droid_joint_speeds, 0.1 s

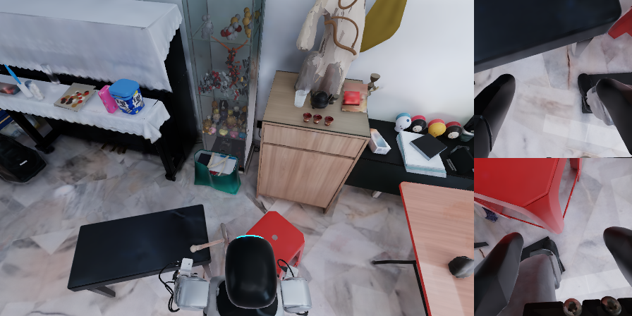R joints -8 -2 -18 77 10 -15 3, 143 -209 542, 44 -15 -88, -40 -91 -5, 69. L joints -12 18 4 81 2 -14 -7, 171 270 564, 46 10 -88, -6 -99 -14, 69. Camera -123 20 1797, 64 0 -77, 0 -100 0

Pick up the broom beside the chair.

[0.00, 0.00, 0.00, 0.00, 0.00, 0.00, 0.00, 0.00, 0.45, 0.28, 0.14, -0.70, -0.24, -0.64, -0.93, 0.00]
